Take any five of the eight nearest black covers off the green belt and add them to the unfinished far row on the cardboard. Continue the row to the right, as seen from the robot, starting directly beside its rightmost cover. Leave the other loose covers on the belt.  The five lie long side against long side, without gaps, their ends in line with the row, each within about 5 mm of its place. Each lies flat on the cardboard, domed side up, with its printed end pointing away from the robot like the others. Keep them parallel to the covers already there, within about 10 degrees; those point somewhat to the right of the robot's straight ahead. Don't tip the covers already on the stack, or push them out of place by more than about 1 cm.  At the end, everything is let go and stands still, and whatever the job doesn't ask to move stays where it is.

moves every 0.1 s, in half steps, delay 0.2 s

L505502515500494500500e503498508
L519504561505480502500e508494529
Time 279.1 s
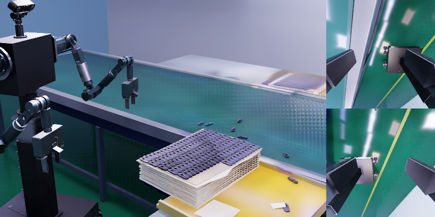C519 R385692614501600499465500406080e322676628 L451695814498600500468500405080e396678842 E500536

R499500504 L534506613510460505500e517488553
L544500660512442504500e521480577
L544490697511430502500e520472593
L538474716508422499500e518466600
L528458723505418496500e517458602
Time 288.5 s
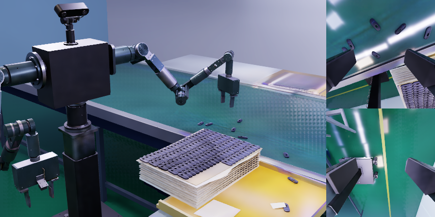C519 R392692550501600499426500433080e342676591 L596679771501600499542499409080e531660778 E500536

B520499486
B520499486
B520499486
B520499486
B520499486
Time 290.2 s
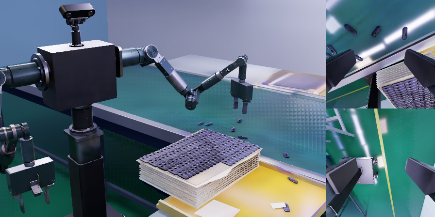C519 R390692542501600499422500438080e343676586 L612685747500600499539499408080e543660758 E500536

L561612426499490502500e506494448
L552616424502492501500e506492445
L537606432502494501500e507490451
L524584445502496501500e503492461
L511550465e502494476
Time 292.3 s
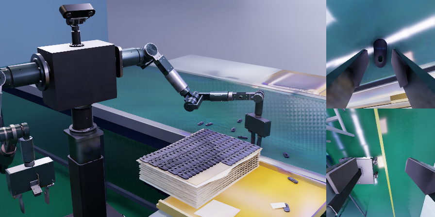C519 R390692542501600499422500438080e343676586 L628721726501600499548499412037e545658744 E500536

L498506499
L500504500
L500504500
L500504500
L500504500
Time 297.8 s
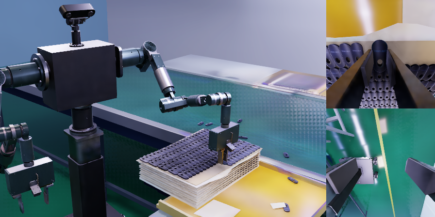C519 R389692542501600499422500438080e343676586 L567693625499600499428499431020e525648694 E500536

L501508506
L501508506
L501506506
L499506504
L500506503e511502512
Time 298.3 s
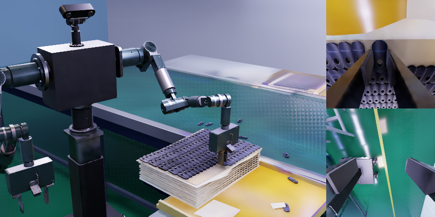C519 R389692542501600499422500438080e343676586 L567695627500600499428499431020e526649697 E500536

L500506503e514500511
L502504504
L500504500
L500504500
L500504500
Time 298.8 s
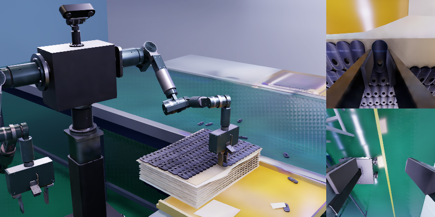C519 R389692542501600499422500438080e343676586 L567696627500600499428499431020e528650698 E500536

L500506500
L500506500
L499504502
L500504503
L502504501e511498509
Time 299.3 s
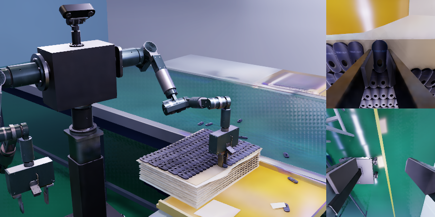C519 R389692542501600499422500438080e343676586 L567698627500600499428499431020e528650699 E500536

L500504500e512498507
L502504501
hold
hold
hold
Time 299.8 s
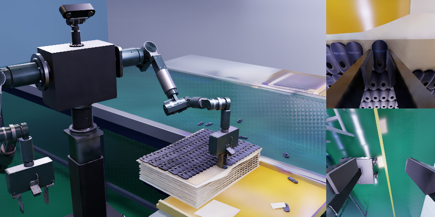C519 R389692541501600499422500438080e343676586 L567699627500600499428499431023e529650700 E500536

hold
hold
L502500501500500500516
L500500500500500500516
L500500500500500500508
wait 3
L500488500
L500476500
L500472500
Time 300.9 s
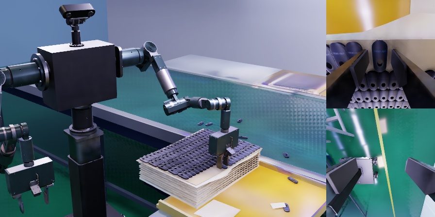C519 R389692541501600499422500438080e343676586 L567698627500600499428499431036e529650699 E500536

L501470498
L501470498
L500474500
L500488500
hold
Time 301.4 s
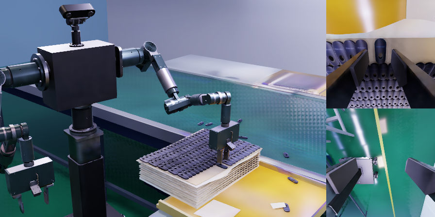C519 R389692541501600499422500438080e343676586 L567691627500600499428500431036e530648699 E500536

hold
hold
L530494532502496501500e513502516
L600478615503486503500e545506555
L670452713503474503500e577506601
L692422784502466501500e590498634
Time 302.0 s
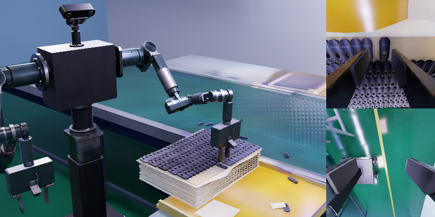C519 R389692541501600499421500438080e343676586 L576688637498600500431499428036e534648704 E500536

L611446677500478500500e553496584
L585438674498478496500e543490584
L586414723498478496500e548484605
L560428673497482495500e537482582
L523470567498492496500e512492533
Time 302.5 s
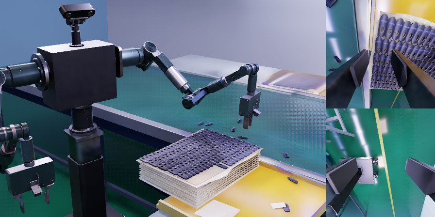C519 R390692542501600499422500438080e343676586 L611668701500600500451499413036e549647728 E500536

L504496511
hold
hold
hold
hold
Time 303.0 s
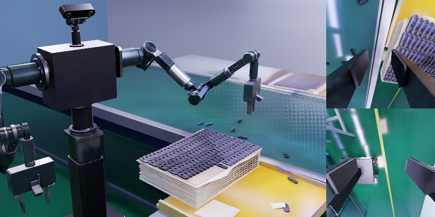C519 R390692542501600499422500437080e343676586 L613666707500600499453500412036e551648737 E500536

L506514508499500502500e497506503
L516556534496498502500e487526515
L525608570495494503500e471552533
L527650610495490503500e458566545
L519668644497488503500e447572555
L503668667503488503500e444566560
L491650673506488499500e445558558
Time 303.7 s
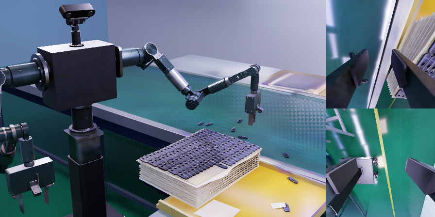C519 R390692542501600499422500438080e343676586 L619695728500600495457495410036e544658744 E500536

L481614647506490499500e454542547
L481568596504494501500e470524530
L490526538e490508512
L496504507
hold
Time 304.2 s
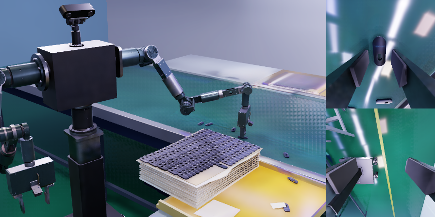C519 R390692542501600499422500437080e343676586 L616721760500600499464499407036e534669754 E500536

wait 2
L503500497
L505500494
L504502493
L501500496
L501502498
L500504500
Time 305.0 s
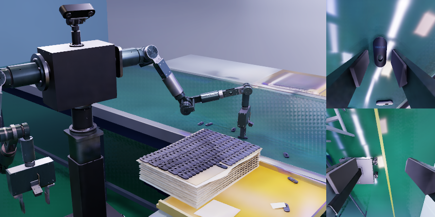C519 R390692542501600499422500437080e343676586 L617721759500600499464499407036e534669754 E500536

L500506500
L500504500
L498504499
L500504500
L500504500
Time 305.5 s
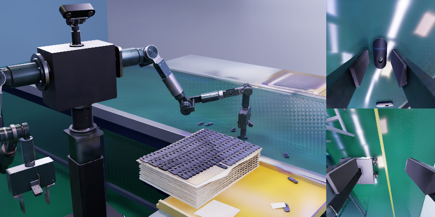C519 R390692542501600499422500437080e343676586 L617722759500600499464499407036e534669754 E500536

L500504500
L500506500
L500506500
L500504500
L500504500
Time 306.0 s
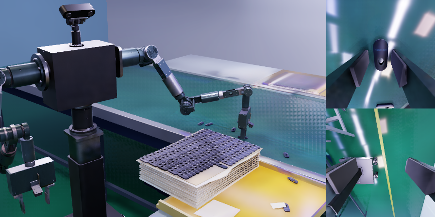C519 R390692542501600499422500437080e343676586 L617723759500600499464499407036e534669754 E500536

L500504500
hold
hold
hold
hold
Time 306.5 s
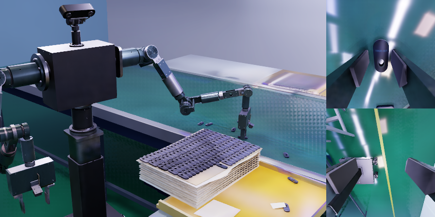C519 R390692542501600499422500437080e343676586 L617724759500600499464499407036e534669754 E500536

L500500500500500500465
L500500500500500500465
L500500500500500500481
L498500499500500500481
L500500500501500498481
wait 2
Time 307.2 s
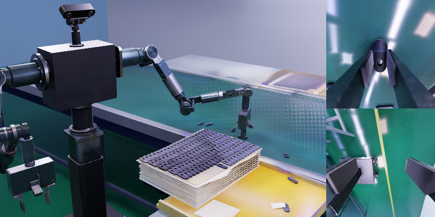C519 R390692542501600499422500437080e343676586 L617724759501600499464499407020e534669753 E500536

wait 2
L499480473500502503490e507494482
L500426409499506504490e522478435
L500358342499512502490e535456389
L496312323500512497490e538436368
L488306345498508493490e532426376
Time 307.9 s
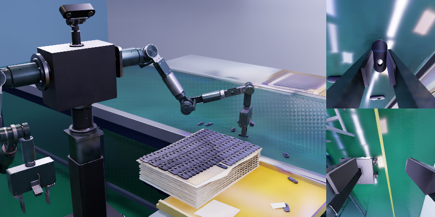C519 R390692542501600499422500437080e343676586 L616704737498600500459499409020e538663741 E500536

L489360400497504495490e520444418
L496442461e510474469
L500488490
hold
hold
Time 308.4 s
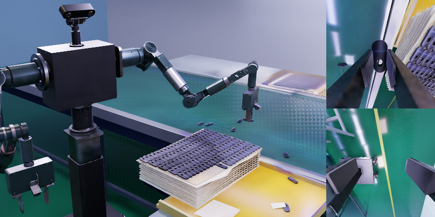C519 R389692542501600499422500438080e343676586 L614681718500600499455499410020e541654722 E500536

hold
L498504477500502500490e495500493
L484518412502510501490e486500470
L459530332502518504490e470500442
L428536266502524504490e456494418
L390532234500528503490e444488405
L356522228499530502490e434484401
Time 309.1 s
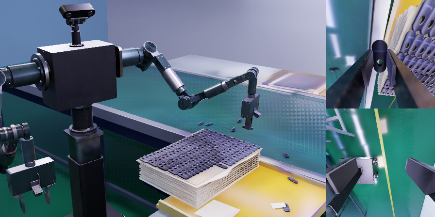C519 R390692542501600499422500437080e343676586 L606687688498600501447500415020e536653714 E500536

L333510244498528499490e430476406
L331500286498524496490e432474419
L356494341498520496490e444476439
L410492411498512499490e466482462
L466494469e487492487
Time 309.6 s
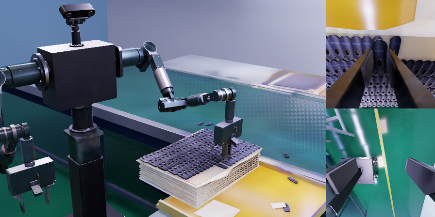C519 R390692542501600499422500438080e343676586 L564689626499600500429499430020e521649693 E500536

L495498493
hold
hold
hold
L500510500
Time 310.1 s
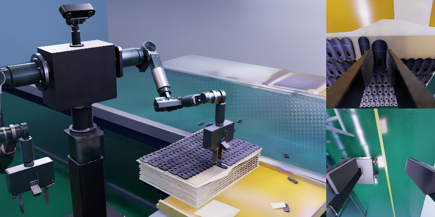C519 R389692542501600499422500438080e343676586 L560689621499600499428499431020e518647689 E500536

L501518498
L503520500
L503518500e519506515
L502516501e523506519
L505516504
L503514500501498498490
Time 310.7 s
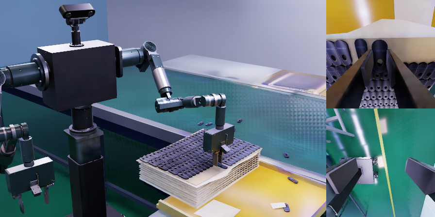C519 R390692542501600499422500438080e343676586 L561694621500600499428499431020e520648691 E500536

L501510498
L500508500e516502513
L500508503e520502516
L505510504
L502510501
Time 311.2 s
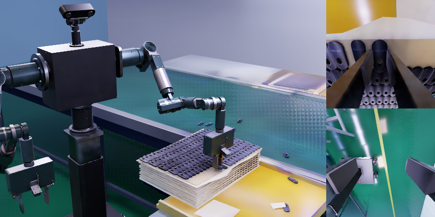C519 R390692542501600499422500438080e343676586 L561696621500600500428500430020e522648692 E500536

L499508502
L500506500
L500504500e515498510
L502502501e518498512
L508500506
